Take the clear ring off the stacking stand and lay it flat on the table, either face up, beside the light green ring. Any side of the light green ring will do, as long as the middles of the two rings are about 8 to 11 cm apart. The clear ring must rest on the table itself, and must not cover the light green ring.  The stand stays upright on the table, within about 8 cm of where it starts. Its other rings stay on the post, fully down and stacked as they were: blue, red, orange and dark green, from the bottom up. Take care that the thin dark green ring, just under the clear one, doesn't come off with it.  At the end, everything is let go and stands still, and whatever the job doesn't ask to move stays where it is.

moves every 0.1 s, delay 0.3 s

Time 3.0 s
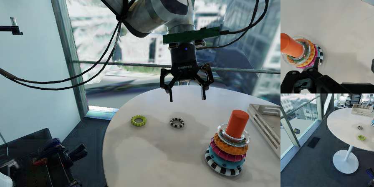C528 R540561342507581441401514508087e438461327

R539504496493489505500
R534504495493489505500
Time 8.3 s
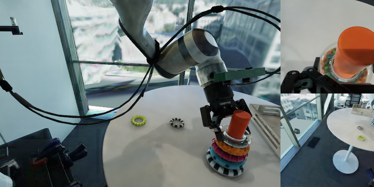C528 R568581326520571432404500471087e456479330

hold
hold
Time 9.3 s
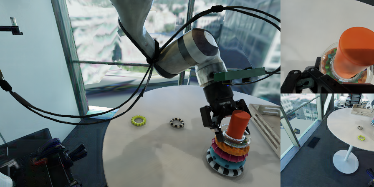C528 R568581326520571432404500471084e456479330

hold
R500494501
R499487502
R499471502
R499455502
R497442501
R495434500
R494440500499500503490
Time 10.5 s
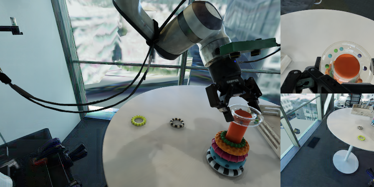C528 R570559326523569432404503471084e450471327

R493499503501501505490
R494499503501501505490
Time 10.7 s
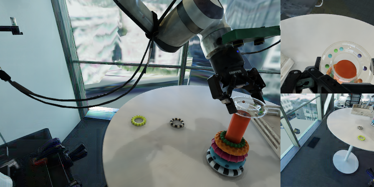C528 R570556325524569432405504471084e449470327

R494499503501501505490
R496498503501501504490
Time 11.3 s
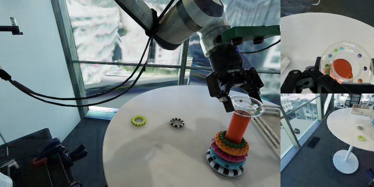C528 R567556326520571432404500471084e449470327

R502502499
R502502499
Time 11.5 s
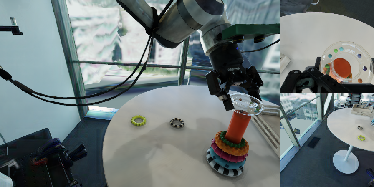C528 R567555326520571432404500472084e449470327

R502503499
R502503499
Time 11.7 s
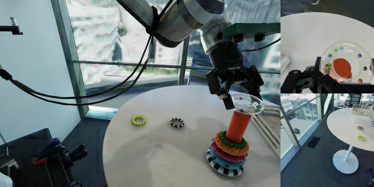C528 R568555326520571432404500472084e449470327

R502502499
R502501500
hold
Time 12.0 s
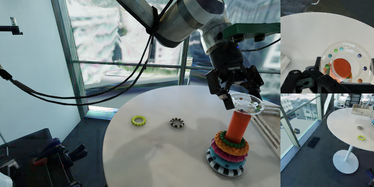C528 R567555326520571432404499472084e449470327

hold
hold
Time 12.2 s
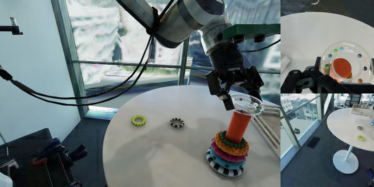C528 R568555326520571432404499472084e449470327

hold
hold
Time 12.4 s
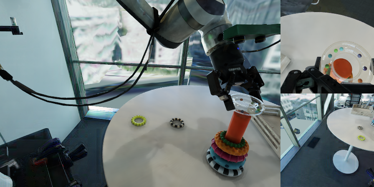C528 R568555326520571432404499472084e449470327

R489500506
R479499513
R467500520
R456500523
R449499524
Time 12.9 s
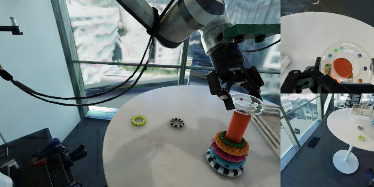C528 R568555328520571432404499471084e449470328

R446503522
R445508519
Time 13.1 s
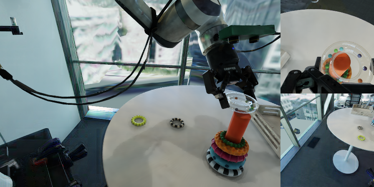C528 R564557332519571433404499471084e448469328

R446513517
R457510509
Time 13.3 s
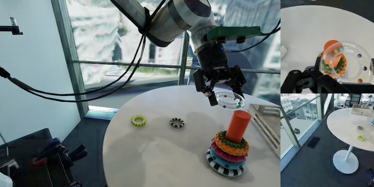C528 R558557336520571432404498471084e445468329

R461515508
R462519508
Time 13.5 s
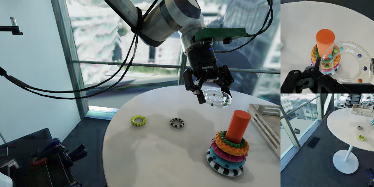C528 R552560340519571432404498471084e443466330

R461525510
R468520508
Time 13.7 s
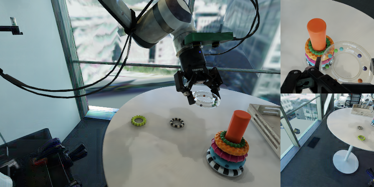C528 R548562343519571432404498471084e442465331

R468522510
R468525511502499497490
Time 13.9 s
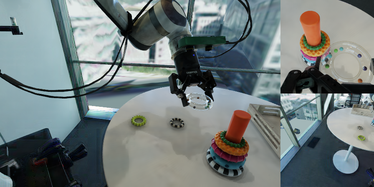C528 R543566344518570431404497472084e441465331

R466529513502499497490
R472523510501499497490
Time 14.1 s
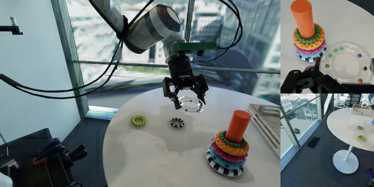C528 R539569346518570431404497472084e440465332

R472524510
R472527512
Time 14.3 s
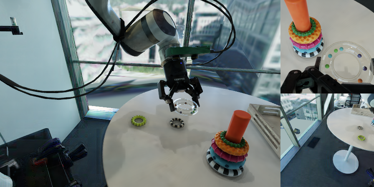C528 R536573348518570431404497472084e440465333

R469533514
R475527510
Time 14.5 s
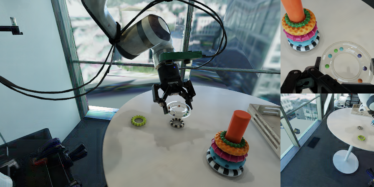C528 R532577350518570431404497472084e439465334

R475529511
R475530511
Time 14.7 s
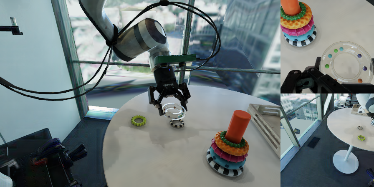C528 R528581353518570431404497471084e439465335

R472534513
R477527510
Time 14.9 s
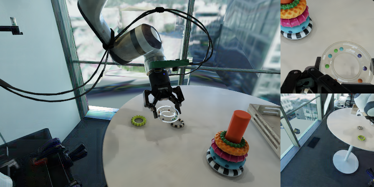C528 R524585355518570431404497471084e439466337

R479531508
R481535507
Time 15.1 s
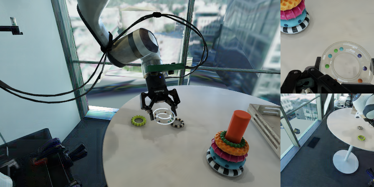C528 R521589357518570431404497471084e439468338

R485532505
R489530502
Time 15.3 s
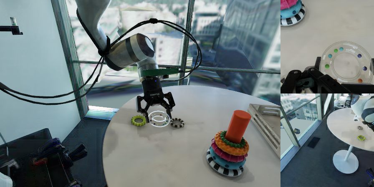C528 R518593359519570431404497471084e440469340

R494527500
R498523499501500497490
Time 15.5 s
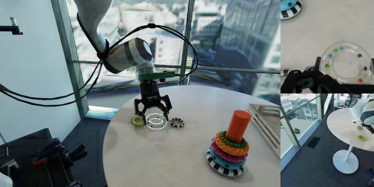C528 R515598360518570431404497472084e441471342

R500520498501499497490
R503513499501499497490
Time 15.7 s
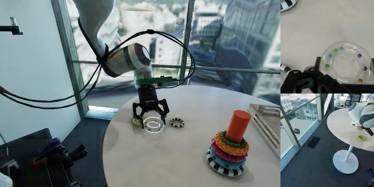C528 R514603360518571431404497472084e442473343

R504508499501499496490
R505503499501499496514
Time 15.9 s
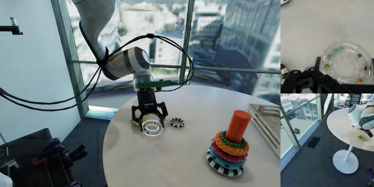C528 R513606360517571431404496472084e443474344

R505501498500499496500
R505501498500499496500
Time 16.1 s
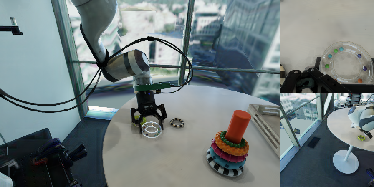C528 R512607360517571432404496473084e443475344

R505501498500499496500
R504502498500498497500
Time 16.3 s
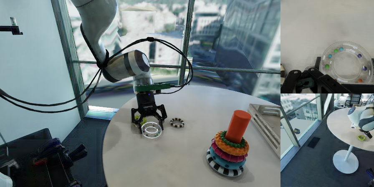C528 R513607361517571432404496473087e443475344

R502501498
R500501498
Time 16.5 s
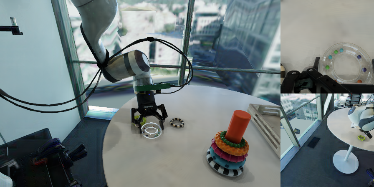C528 R513607361518571432404498473087e443475344

R498500498
R497499499
